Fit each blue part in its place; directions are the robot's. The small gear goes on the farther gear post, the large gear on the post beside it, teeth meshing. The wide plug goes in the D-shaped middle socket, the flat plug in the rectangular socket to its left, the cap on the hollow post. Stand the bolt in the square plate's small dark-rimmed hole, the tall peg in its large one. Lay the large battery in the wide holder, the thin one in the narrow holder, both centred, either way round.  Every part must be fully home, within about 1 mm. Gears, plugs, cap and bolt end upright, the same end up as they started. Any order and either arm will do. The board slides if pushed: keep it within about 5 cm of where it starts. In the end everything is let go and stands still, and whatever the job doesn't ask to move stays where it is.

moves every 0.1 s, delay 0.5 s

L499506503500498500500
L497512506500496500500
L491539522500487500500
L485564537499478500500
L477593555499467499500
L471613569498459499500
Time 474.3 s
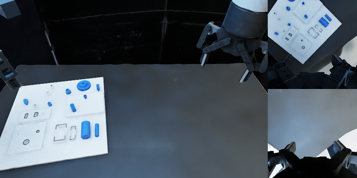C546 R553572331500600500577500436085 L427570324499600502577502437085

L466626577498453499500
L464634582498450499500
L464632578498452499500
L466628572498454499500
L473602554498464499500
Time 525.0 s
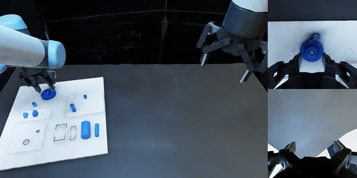C546 R553572331500600500577500436085 L407636379500600499599500514044

L592494485
L572496489
L553499492
L533499495
L519498498
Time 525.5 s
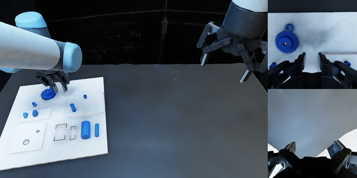C546 R553572331500600500577500436085 L429634375500600499599500514028

L510497499
L505496500
L502496501
L501496501
L501496501
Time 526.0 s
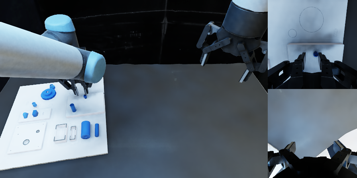C546 R553572331500600500577500436085 L447635372500600499599500515028

L500496501
L500497501
hold
hold
hold
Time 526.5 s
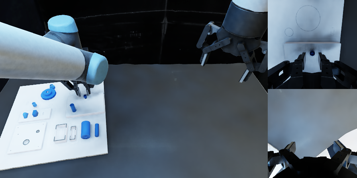C546 R553572331500600500577500436085 L448635371500600499599500515028

hold
hold
L500503500
L500505500
L499512501
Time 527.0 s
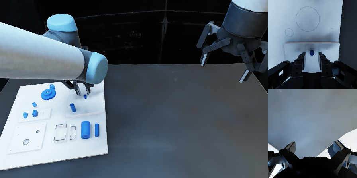C546 R553572331500600500577500436085 L448634372500600500599500515028

L499518500
L499520500
L499520499
L499516499
L499512498
L499509498499499500495
L499507498499499500495
L499507498499499500492
L499506498
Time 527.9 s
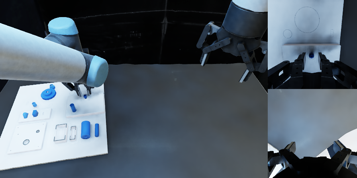C546 R553572331500600500577500436085 L448637372501600501599499515028

L499506498499500500477
L499504498499500500477
L499503499499500500480
L499501500500500500481
L500500500500500500489
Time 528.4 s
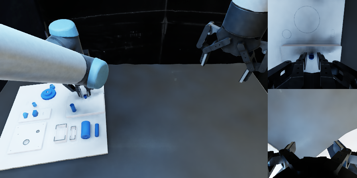C546 R553572331500600500577500436085 L448639372501600501599499516023

L500500500500500501488
L500500500500500501488
L500499500
L500498500
L500496500
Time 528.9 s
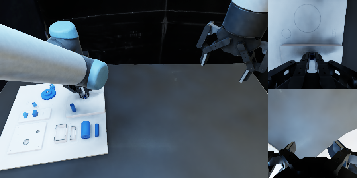C546 R553572331500600500577500436085 L448640372501600500599499516012

L500493500
L500490500
L500487501
L500484501
L500481501
L500483502
L501486502
L501488502
L501490502
L501491502
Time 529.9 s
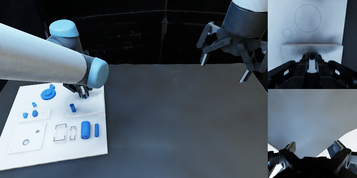C546 R553572331500600500577500436085 L448638372500600499599500516012

L501492502
L501492502
L501492502
L501492502
L501493502
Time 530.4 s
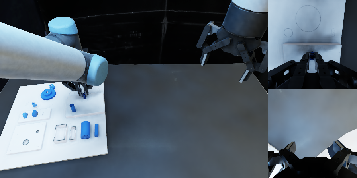C546 R553572331500600500577500436085 L448636372500600499599500516012

L501494502
L501495502
L501496502
L501498501
hold
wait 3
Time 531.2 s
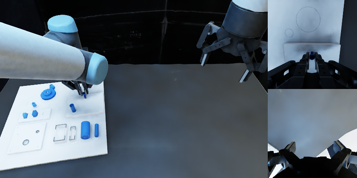C546 R553572331500600500577500436085 L448635372500600500599500516012

L499495499
L499489499
L492472491
L485457483
L469458467
L456464452
L444479438
L436492429
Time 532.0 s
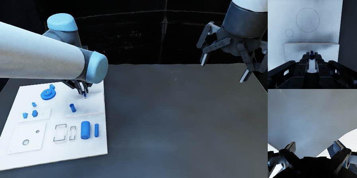C546 R553572331500600500577500436085 L448633372500600500599500516012

L432511424
L430526422
L434537426
L439543430
L453537445
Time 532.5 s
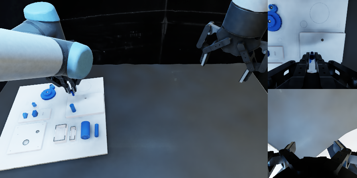C546 R553572331500600500577500436085 L437622360500600500599500516012

L466529459
L478519474
L487511485
L493506492
L496503495
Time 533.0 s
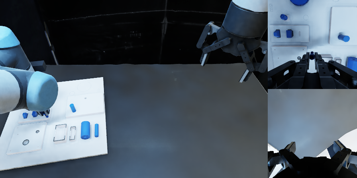C546 R553572331500600500577500436085 L417631339500600500599500516012

L498502497
L499502498
L499501498
hold
hold
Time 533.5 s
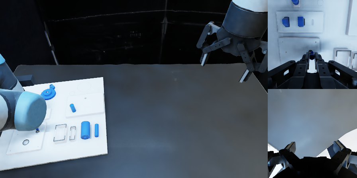C546 R553572331500600500577500436085 L412635333500600500599500516012

hold
hold
hold
L500501500
L499502500
L500503500
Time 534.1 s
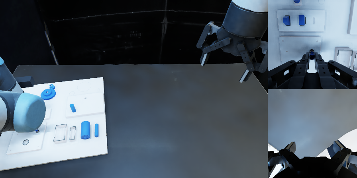C546 R553572331500600500577500436085 L411635333500600500599500516012

L500504499
L500505499
L500506500
L500506499
L501506499
L500506499
L500506499
L500506499
L501506499
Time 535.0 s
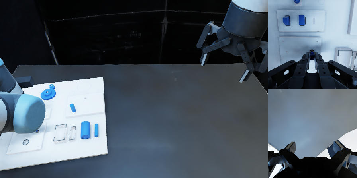C546 R553572331500600500577500436085 L411636333500600501599500516012

L500506499
L500506499
L500507499
L500508499
L500509499
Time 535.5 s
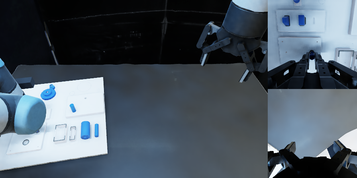C546 R553572331500600500577500436085 L411637333500600501599500516012

L500509500
L500507500
L500506499
L500504499499500500514
L500504499499500500514
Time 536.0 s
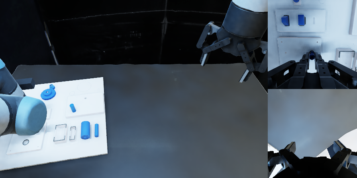C546 R553572331500600500577500436085 L411638333500600501599500516012

L500503499499500500514
L500503499499500500514
L500502500499500500506
hold
hold
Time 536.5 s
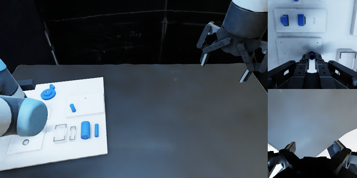C546 R553572331500600500577500436085 L411639333500600501599500516012

hold
hold
hold
hold
L500493500
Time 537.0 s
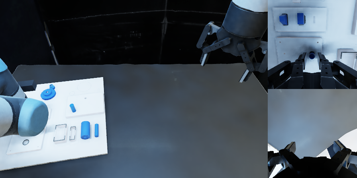C546 R553572331500600500577500436085 L411640332500600499599500516026

L500486500
L501479500
L501472500
L513477501501500500520
L524482501501500500520
L549489502501500500520
L570493503501500500519
L588495503501499500505
L600497502
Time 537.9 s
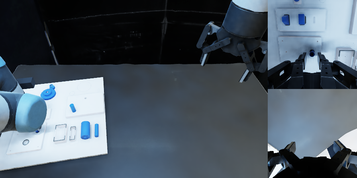C546 R553572331500600500577500436085 L411635332500600499599500516026

L599498502
L595498501
L575501500
L555504500
L535504500
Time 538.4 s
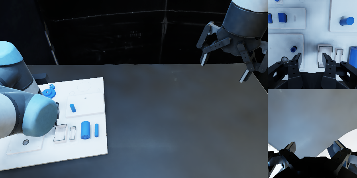C546 R553572331500600500577500436085 L429633333500600499599500516045

L520504500
L511502500
L506501500
L503501500
L502501500
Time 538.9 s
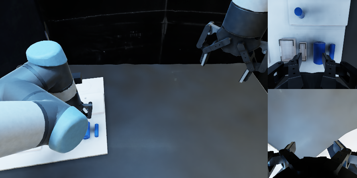C546 R553572331500600500577500436085 L452633333500600500599500517045

hold
hold
hold
hold
hold
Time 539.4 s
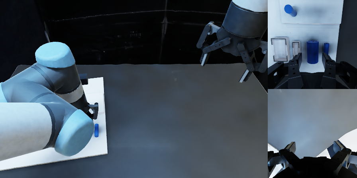C546 R553572331500600500577500436085 L455633333500600500599500517045

hold
L499503500
L499505500
L499512500
L500519500
L500519500
L500518500
L500512500
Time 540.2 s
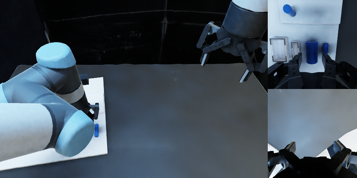C546 R553572331500600500577500436085 L455634333500600500599500517045

L500508500
L500504500
L500502500
hold
hold
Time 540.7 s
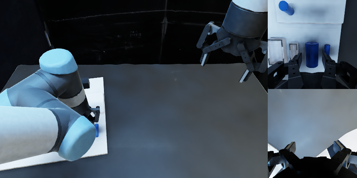C546 R553572331500600500577500436085 L455639333500600500599500517045

L500500500500500500460
L500500500500500500460
L500500500500500500460
hold
L500500500500500500469
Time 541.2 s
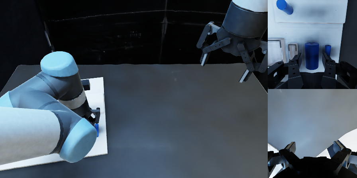C546 R553572331500600500577500436085 L455640333500600500599500517045

L500500500500500500470
L499494500500500500470
L499488500
L491472499
L483456499
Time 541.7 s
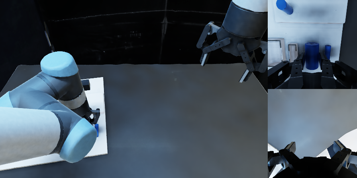C546 R553572331500600500577500436085 L455640333500600500599500517030

L465458497
L450465495
L442485493501501499490
L439502493
L450511493
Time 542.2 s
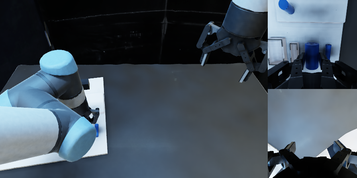C546 R553572331500600500577500436085 L454637332500600499599501517030

L462514495
L476510497
L486507498
L493504499
L497502499
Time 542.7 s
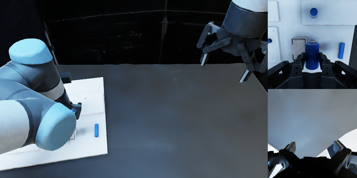C546 R553572331500600500577500436085 L439631331500600499599500516030

hold
hold
hold
hold
hold
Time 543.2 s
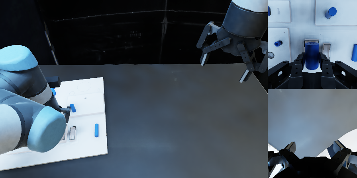C546 R553572331500600500577500436085 L433634330500600500599500516030

hold
L500500501
L500502501
L500503500
L500504500
L500505500
L500505500
L500505500
L500505500
L500506500
L500506500
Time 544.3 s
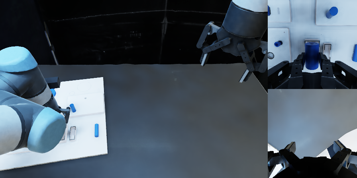C546 R553572331500600500577500436085 L433634330500600500599500516030

L500507500
L500506499
L500506500
L500506500
L500506500
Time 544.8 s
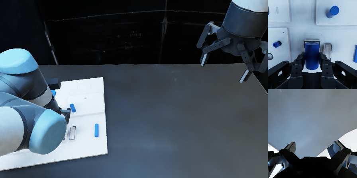C546 R553572331500600500577500436085 L433636330500600500599500516030

L500506499
L500506500
L500506501
L500504501500500500514
L500503500500500500513
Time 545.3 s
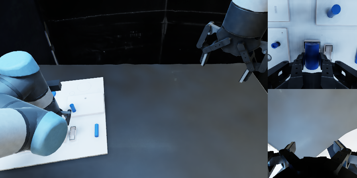C546 R553572331500600500577500436085 L433638330500600500599500516030

L500502500500500500513
L500501500500500500513
L500501500500500500507
hold
hold
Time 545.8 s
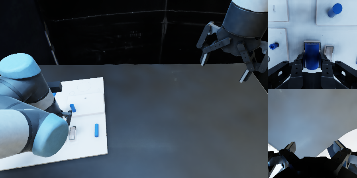C546 R553572331500600500577500436085 L433639331501600500599499516030

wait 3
L500493500
L500487500
L501475500
L502464501
L514468503500501500485
L525474505500501500485
L551485508501501500485
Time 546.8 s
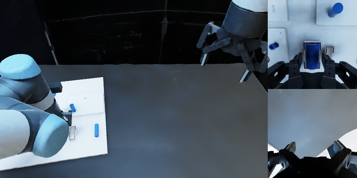C546 R553572331500600500577500436085 L433639330500600500599500516043

L572494511
L584507512501502500500
L589518512
L573520510
L556520508
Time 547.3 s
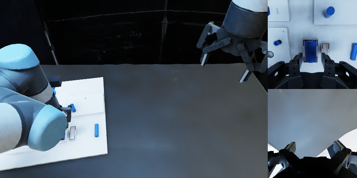C546 R553572331500600500577500436085 L436632330500600499599500515029

L535514505
L521508503
L511504502
L506501502
L504500502
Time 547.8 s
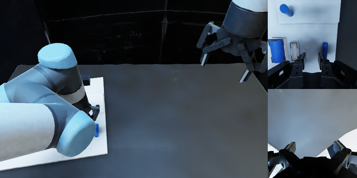C546 R553572331500600500577500436085 L460636333500600499599500514028

L503499502
L502499502
L501499501
hold
hold
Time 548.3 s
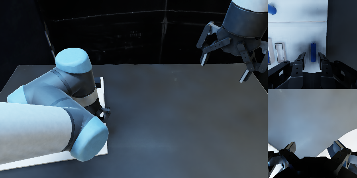C546 R553572331500600500577500436085 L464638333500600499599500514028

hold
L500501500
L500503500
L500508500
L500513500
L499514499
L499513499
L499510499
L499507499
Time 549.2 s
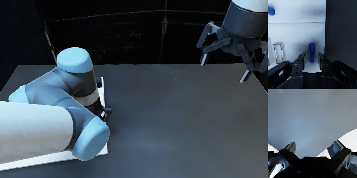C546 R553572331500600500577500436085 L465638334500600500599500514028

L499505498
L498503498
L498502498500500500494
L499502498500500500494
L499501499500500500472
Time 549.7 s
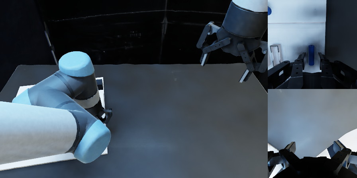C546 R553572331500600500577500436085 L465641334500600500599500514028

L499501499500500500473
L500500500500500500478
L500500500500500500479
L500499500500500500487
L500499500500500500487
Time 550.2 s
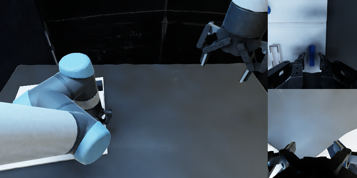C546 R553572331500600500577500436085 L465642334500600500599500514022

L500493500500500500487
L499486500
L489477498
L479469497
L460473494500499499490
L444479492
L441491491500498499490
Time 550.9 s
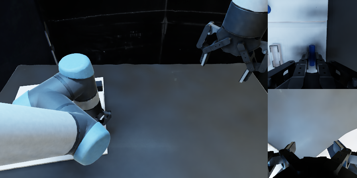C546 R553572331500600500577500436085 L465642334500600500599500514013

L443501491
L459507493
L473510495
L485508497
L493505499
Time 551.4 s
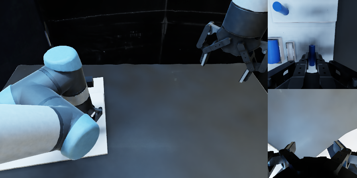C546 R553572331500600500577500436085 L454635332500600499599500514013

L497503499
L498502500
hold
hold
hold
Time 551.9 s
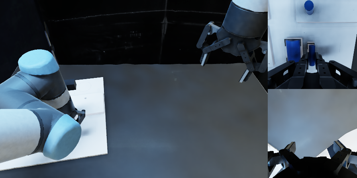C546 R553572331500600500577500436085 L444638331500600499599500515013

hold
hold
hold
hold
hold
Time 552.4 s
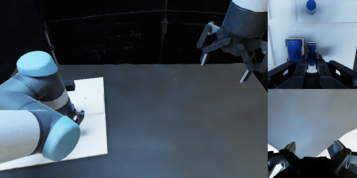C546 R553572331500600500577500436085 L444638331500600499599500515013

L501501500
hold
L501502500
L501503499
L500503499
L500503500
L500503500
L500502501
L500503500
L500503500
L500503499
L500503500
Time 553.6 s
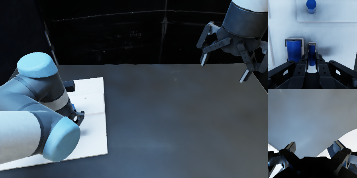C546 R553572331500600500577500436085 L444639331501600499599500515013

L500503501
L500503501
L500502501501500500514
L500501500501500500508
L500501500500500500508
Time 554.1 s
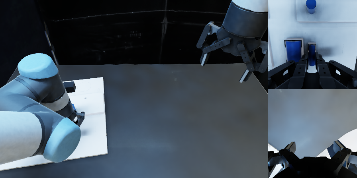C546 R553572331500600500577500436085 L444640330501600499599500515013

L500500500500500500508
hold
hold
hold
hold
